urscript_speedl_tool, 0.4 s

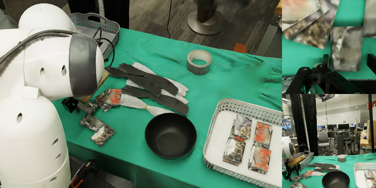R -222 968 603, 7 100 0, -52 3 -85, 66. Camera 961, 0 83 56, 100 0 0

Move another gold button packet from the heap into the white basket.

speedl(in_tool([-0.001, -0.001, 0.001, 0.00, 0.00, 0.00]), a=5)
rq_move(54)
